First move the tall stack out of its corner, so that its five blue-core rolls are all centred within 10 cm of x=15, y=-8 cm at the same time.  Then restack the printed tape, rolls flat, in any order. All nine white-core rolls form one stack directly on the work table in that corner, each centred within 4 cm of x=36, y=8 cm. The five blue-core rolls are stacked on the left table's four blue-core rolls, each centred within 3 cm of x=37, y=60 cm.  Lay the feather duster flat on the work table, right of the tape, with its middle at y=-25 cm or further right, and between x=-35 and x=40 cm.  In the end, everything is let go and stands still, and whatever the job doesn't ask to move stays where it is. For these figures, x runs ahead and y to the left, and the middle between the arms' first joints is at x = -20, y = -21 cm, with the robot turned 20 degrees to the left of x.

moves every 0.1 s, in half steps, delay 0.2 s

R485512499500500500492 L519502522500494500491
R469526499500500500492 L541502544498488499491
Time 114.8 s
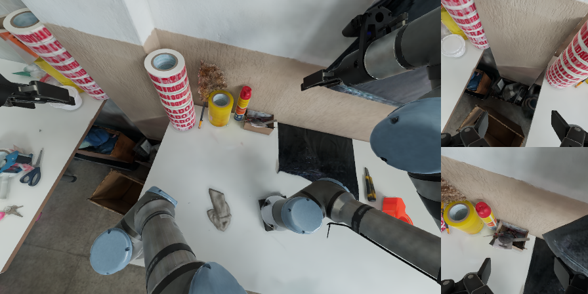C567 R578580337493588547599499517088 L398579309494589545599499516088

R454538498500500502484 L577506583495472497482
R444546499502500501484 L607508615493456496482
R438552500503500503482 L629506641491440496478
R434554501505502505485 L645506657489428496481
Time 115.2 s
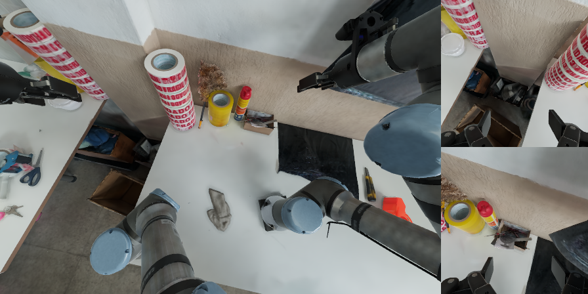C567 R575582337493588547598499517081 L403579313492590544598499521080

R431556504505502505482 L655508665489422496482
R430560506506502507485 L661508672489418496485
R408576511509502510483 L663512672489422496492
R389594515511502514485 L662516670489428496495
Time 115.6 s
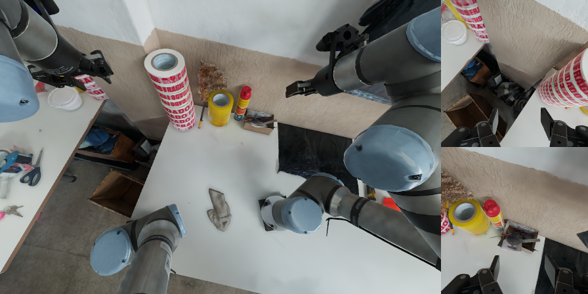C567 R567589337492587548599500517065 L418580330484592535589498546061

R365614521515502519482 L638520645491446498500
R348630525518504523485 L616524619496462499500
R336640528520504524482 L578520580498478500500
R330646529520504526484 L549514550498488500500
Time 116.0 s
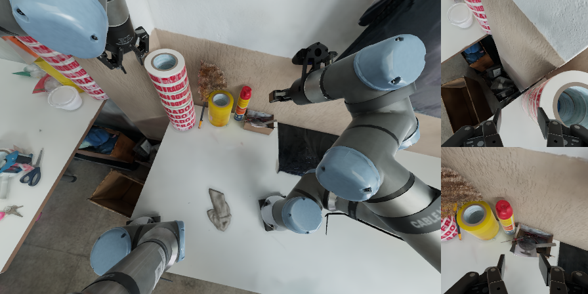C567 R554599339488585552599505516050 L436582350476594525571499570054

R328648528521504528488 L527508527
R328650528521504528491 L513504513
R327650526521506528500 L508502506
R327650526520506526500 L503502503
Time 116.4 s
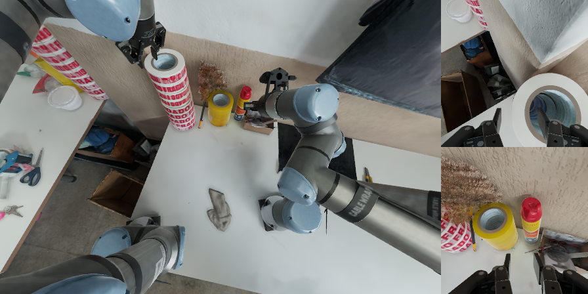C567 R534617343480578559598514515035 L443584358474594522566500575054

R330650527520504524500
R332650527518504523500
R338646527514502517500
R342642528511502514500
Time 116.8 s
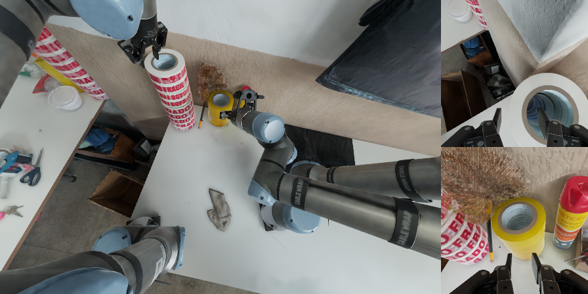C567 R513635347473570566596523515032 L444584358474594522566500576054

R366622525506502509500
R386602522503502505500
R424572516
R451544511
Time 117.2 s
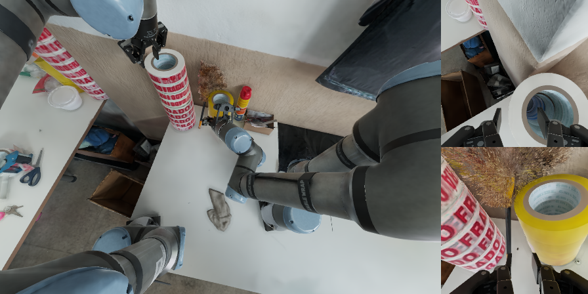C567 R494651350470565569595528515032 L444584358474594522565500576054

R473524506
R486512503
R492504502
R496502501
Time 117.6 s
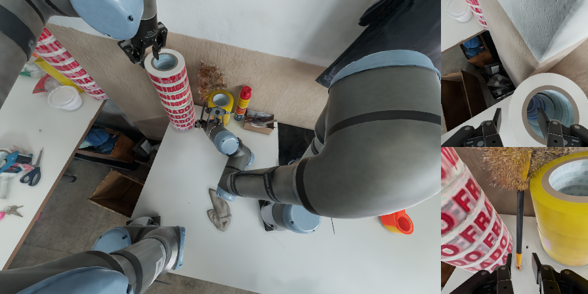C567 R487658351469565570595528515032 L444584358474594522566501575054

hold
hold
hold
hold
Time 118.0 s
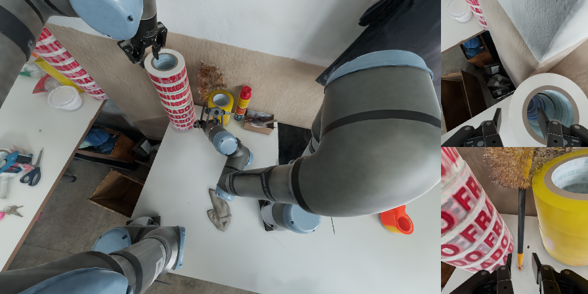C567 R486659352469565570595529515032 L444584358474594522566500576054

hold
R493512516 L500532500
R487526532 L500566500
R479542550 L500584500
R473554562 L500592500
R472556564 L500570500
R472556564 L500550498
R479546550 L500526498502500500460
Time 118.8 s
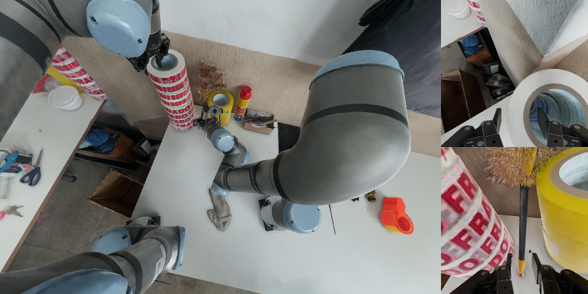C567 R484662356469565570595529515032 L444593358474594522566500575054

R484536539 L500510498502500500460
R491522523500498500468 L500500500500500500460
R496512511500498500468 L500494500
R499504504500500500468 L499476488500500500460
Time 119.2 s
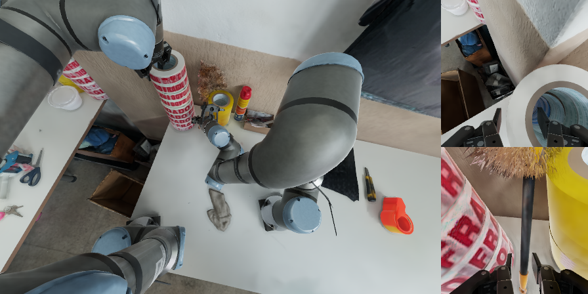C567 R481668363469565570595529515032 L444597358474594522566500576049

R502500500 L497458478500500500466
R507494484500500500480 L492450438500500500466
R509488467500500500488 L485448401500500500466
R515480447500500500488 L477458356
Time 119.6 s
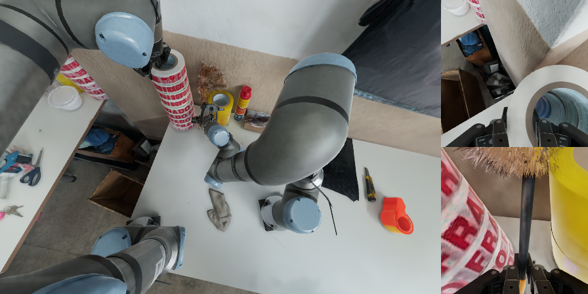C567 R480669364469565570595529515012 L444595357474594522566500576035

R517474432500500500488 L470472318
R524464408 L468494306
R530456388 L467512302
R540452363498502500490 L471556330
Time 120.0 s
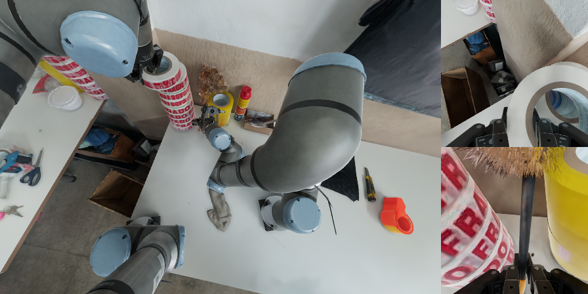C567 R482667358469565570595529515012 L441589342474594522566500576035

R550450343494504499490 L475594358
R560462344474520496490 L479642392
R569476353453536490490 L483678418
R573490370435548486490 L487704435
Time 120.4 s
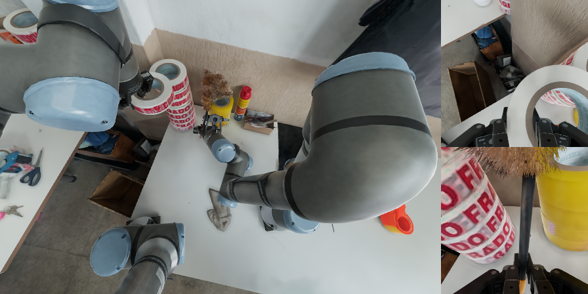C567 R486661343470566569595529514012 L438594321474594522566500576035

R575500382423558485490 L489718445
R574502393416564483490 L490726449
R573502397412568481490 L489730451
R570502404412568481490 L489730451
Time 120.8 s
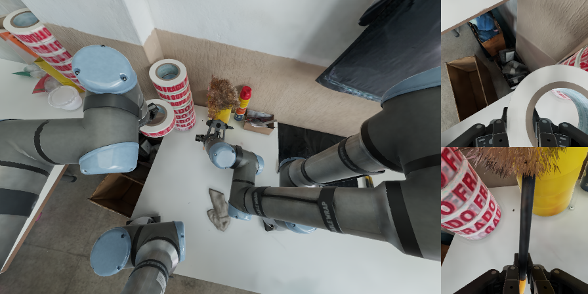C567 R493660327483581556596526492012 L436617312474594522566500576035

R565500409412568481490 L489732453
R560500412412568481490 L491730453
R554500416412568483490 L491726453
R552500416412566483490 L492692459
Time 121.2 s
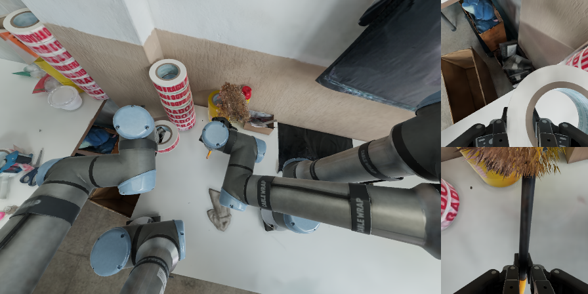C567 R501661316501597525591509459012 L435645307474594522566500576035

R551500418412566483490 L493660463
R551502418412566483490 L496606472
R551502418412566483490 L498566482
R554506416412566483490 L500536490
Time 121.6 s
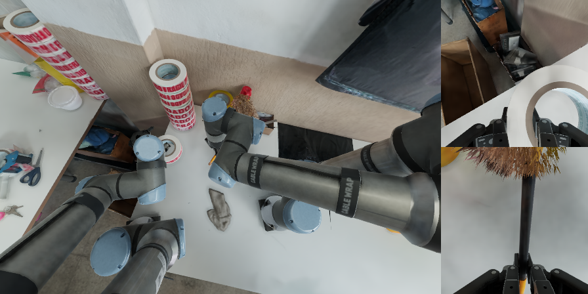C567 R508662306511599487576484437012 L434669303474594522566500576034

R558510415412566483490 L499518496
R568520412412566483490 L500508498
R576530411412566483490
R576536419433552487490
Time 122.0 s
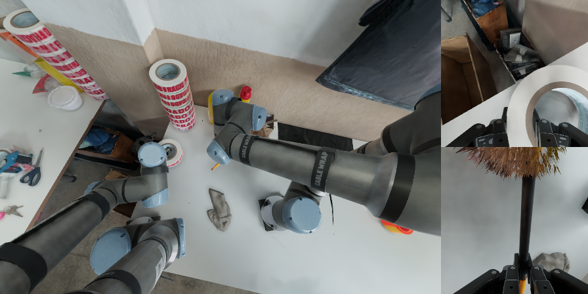C567 R515663295509586450556454431012 L434675301474594522566500576034

R573538426453538490490
R553530447472522494490
R537520465485512497490
R520512481492506500490
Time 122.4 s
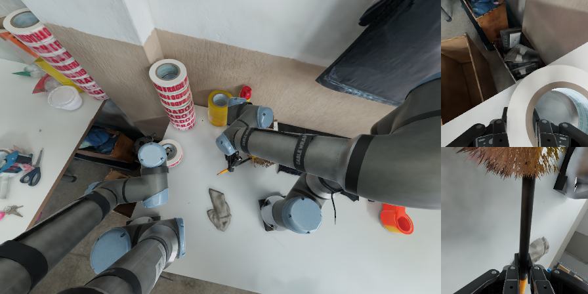C567 R523667286499567426537432437012 L434676301474594522566500576034

R512506489
R505502495
R503502497
hold
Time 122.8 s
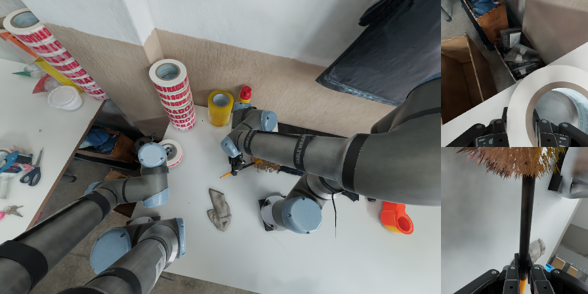C567 R527669283497564423534428439012 L434676301474594522566500576034

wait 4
R498514500 L500512500
R498530500 L498524500
R500538500 L498530499
R500544500 L499534496
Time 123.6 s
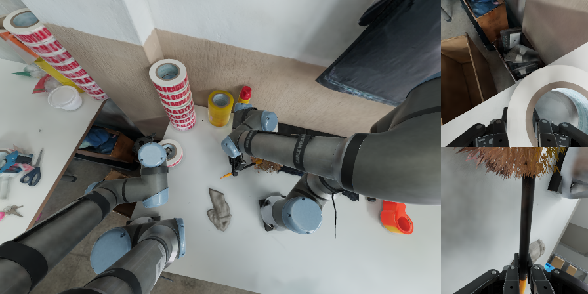C567 R527669282496563423534428439012 L434676301474594522566500576034

R500538500 L499528496
R500532500 L500524498
R500522500501500498527 L500516498500500500520
R500514500501500498527 L500512498500500500520
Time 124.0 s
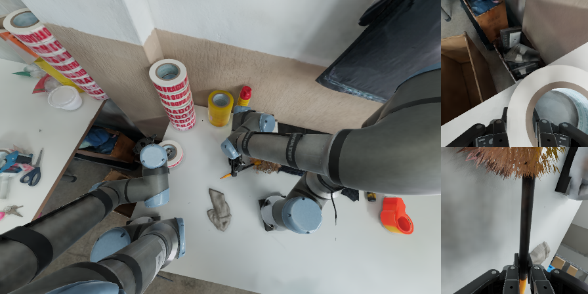C567 R527674282496563423534428439012 L433679301474594522566500576034

R500508500501500498527 L501508498500500500520
R502504500500500500527 L501504498500500500520
R505478519500500500521 L501474498500500500519
R509454539 L501446496
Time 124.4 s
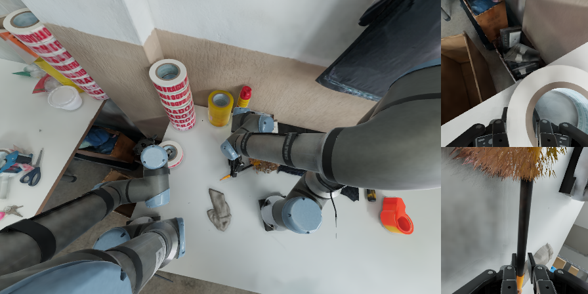C567 R527676282497564423534428439027 L433680301474594522566500576043

R520420549511486504500 L502396510
R531392554523472509500 L504354526
R539384544534456513500 L507324548
R543384533543444517500 L511306565
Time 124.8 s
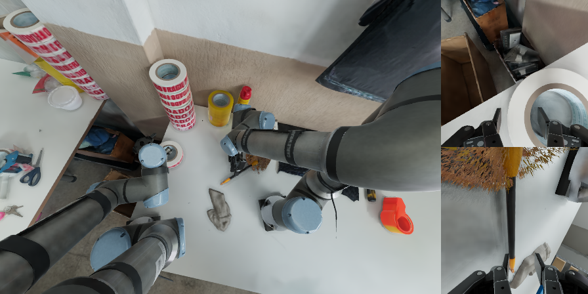C567 R528672286498564424535429439039 L433675301474594522565500576054

R542392521550436519500 L514296577
R540400515552432521500 L516292587
R538408512554430520509 L515292591
R537414510554430520509 L516292595
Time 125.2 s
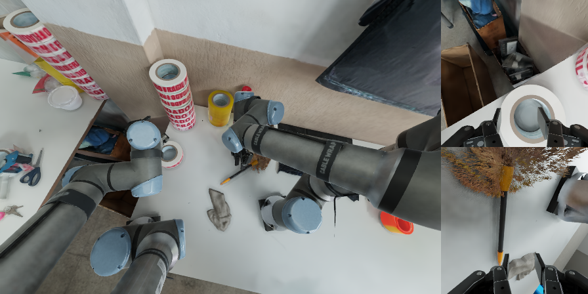C567 R533659290508576436552442438040 L434653309474594522566500576054

R537420508554430520517 L516292597
R535422508554430520517 L516294597
R535424510554428520519 L517296599
R535424510556428520516 L518298603
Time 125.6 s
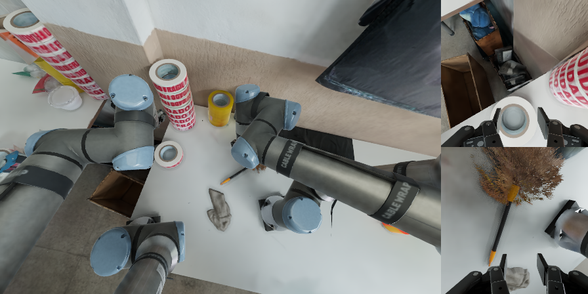C567 R537648291517589458573460445047 L436628321474594523566500576054

R536424514556428520518 L519316609
R539426516556428520516 L523336616
R542426521554430520518 L529382633
R543424525554430520516 L534424648
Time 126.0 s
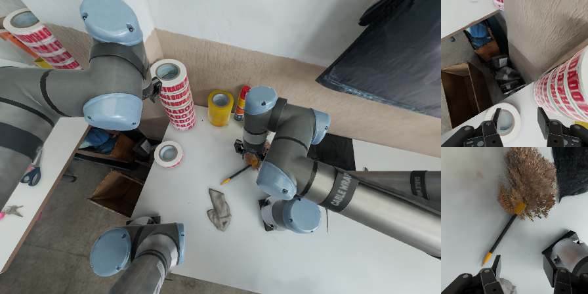C567 R541639292518597485590478463064 L438604333474594523566500576054

R548422532554430520517 L532466638
R554418537554428520515 L530498622
R556420538550436519509 L522510585
R556422538545442516507 L515512554
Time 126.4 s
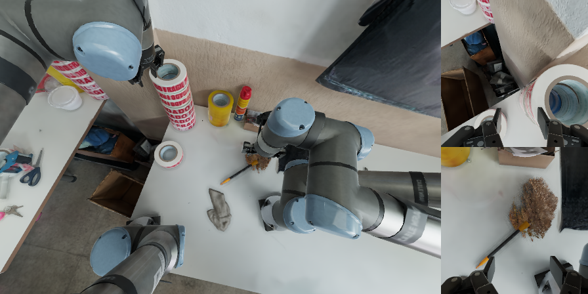C567 R547630295510599512599492488079 L442593350474594523566500576054

R542442529532460513500 L507508531
R529462520520474508500 L504504516
R517478512512486506500 L502502508
R510488506505492503500
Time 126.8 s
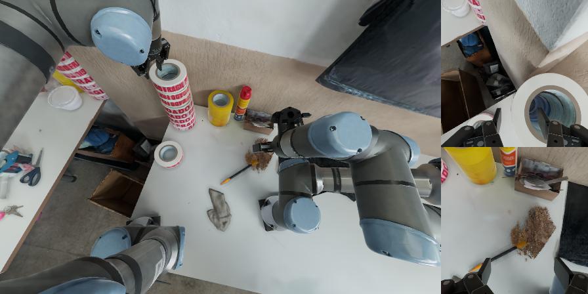C567 R553621299498595531599499511087 L444594358474594522566500576054

R505492503
R502494501
R502496501
hold
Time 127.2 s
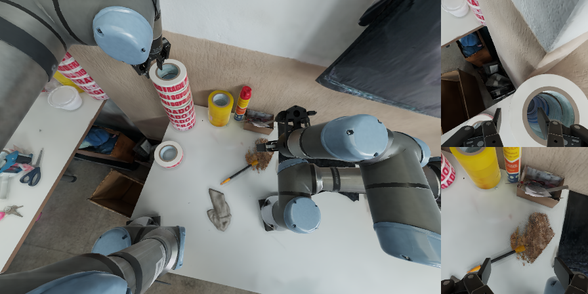C567 R554620301495594534599500515087 L444594359474594522566500576054

hold
hold
hold
hold
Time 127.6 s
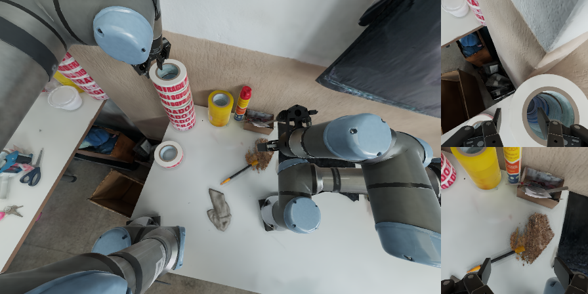C567 R554619301494594534599500516087 L444594359474594522566500576054

L501532498
L503566497
L502584500
L502590500
L502570500
L500550500
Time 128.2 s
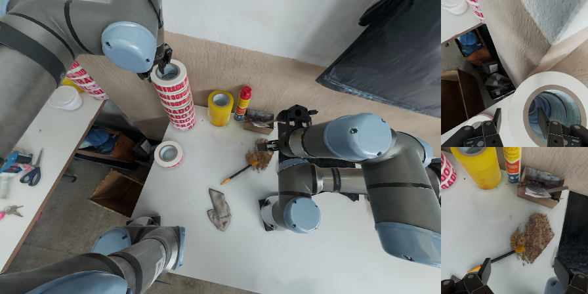C567 R554619301494594534599500516087 L444600358474594522566500576054

L500528500500500500460
L500512500500500500460
L500502500500500500460
L500498500
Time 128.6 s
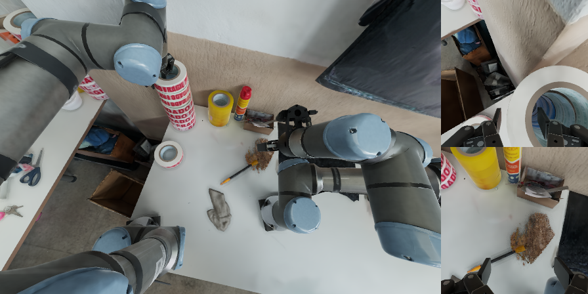C567 R554619301494594534599500516087 L444606358474594522566500576054

L499478486500500500460
L498458472500500500466
L491452424500500500466
L481450383500500500466
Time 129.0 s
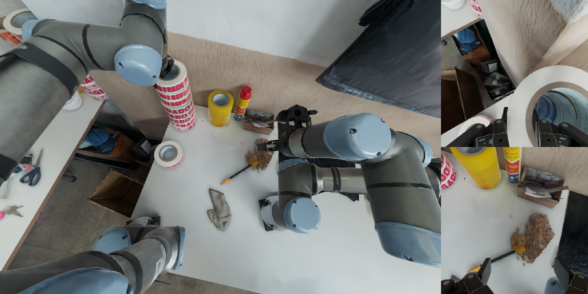C567 R554619301494594534599500516087 L444606358474594522566500576034

L472464336
L464480301
L464506299
L466528307
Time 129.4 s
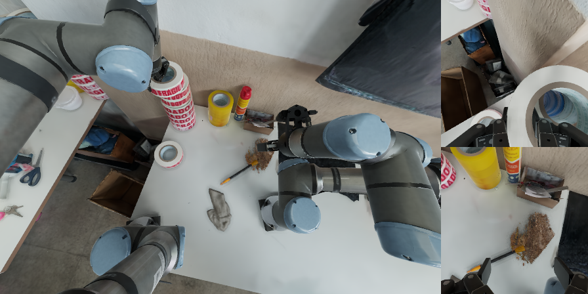C567 R554619301495594534599500516087 L442601346474594522566500576034

L470582336
L475628364
L480672394
L482702412
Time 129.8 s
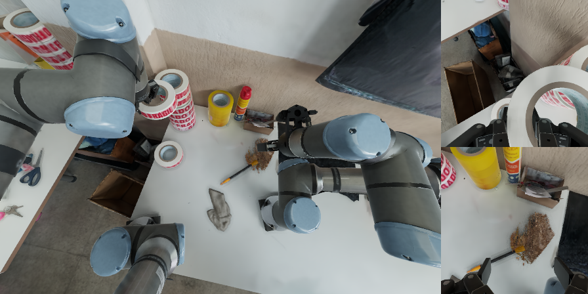C567 R554619301495594534599500516087 L438604323474594522566500576034

L485720426
L486730431
L487732435
L487732435
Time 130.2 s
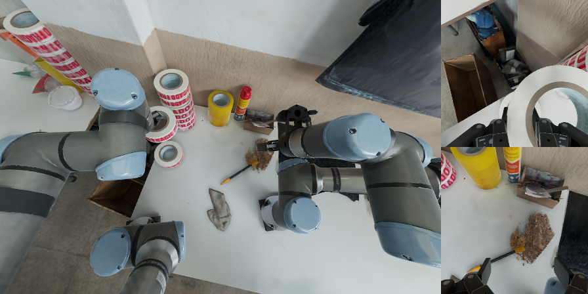C567 R554619301494594534599500516087 L436626311474594522565500576034

L489700443
L491668451
L494614466
L497570478
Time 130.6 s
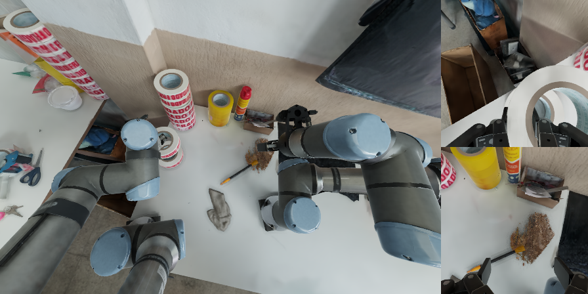C567 R554619301494594534599500516087 L434653304474594522565500576034

L497538488
L499518494
L500508498
hold
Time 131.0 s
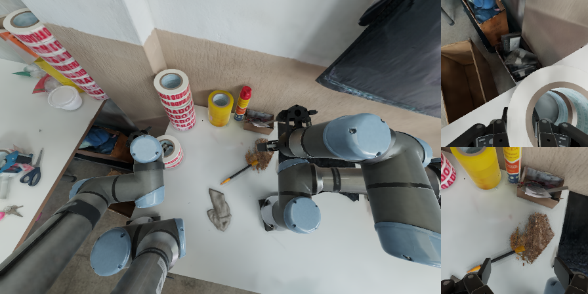C567 R554619301494594534599500516087 L434664301474594522565500576034

hold
hold
hold
hold
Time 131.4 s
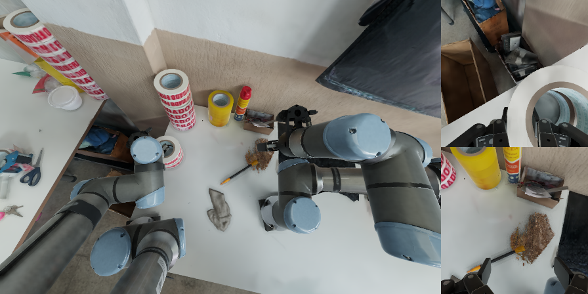C567 R554619301494594534599500516087 L433665301474594522566500576034

L498510500
L498522500
L498528500
L498530500
L500524500
L500520500
